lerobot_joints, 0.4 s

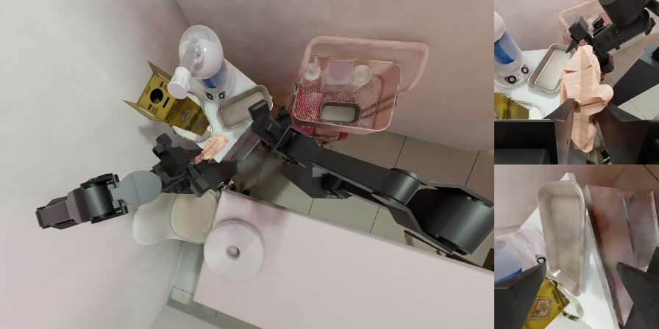R joints 57 87 39 1 13 114, 235 -13 169, 55 44 -71, -66 -29 -69, 86. L joints -74 36 47 -56 -18 -17, 106 133 314, 48 -56 -67, -76 -65 1, 18. Camera 91 -37 709, -4 11 -99, 0 -99 -11
{"right_j1.pos": 57.5, "right_j2.pos": 86.8, "right_j3.pos": 38.9, "right_j4.pos": 1.0, "right_j5.pos": 12.6, "right_j6.pos": 114.0, "right_grip.pos": 100, "left_j1.pos": -73.5, "left_j2.pos": 36.0, "left_j3.pos": 46.7, "left_j4.pos": -55.7, "left_j5.pos": -17.5, "left_j6.pos": -17.3, "left_grip.pos": 22}

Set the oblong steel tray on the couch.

{"right_j1.pos": 57.9, "right_j2.pos": 90.8, "right_j3.pos": 40.1, "right_j4.pos": 4.0, "right_j5.pos": 12.7, "right_j6.pos": 114.5, "right_grip.pos": 32, "left_j1.pos": -74.1, "left_j2.pos": 36.9, "left_j3.pos": 46.8, "left_j4.pos": -55.6, "left_j5.pos": -17.9, "left_j6.pos": -17.5, "left_grip.pos": 0}
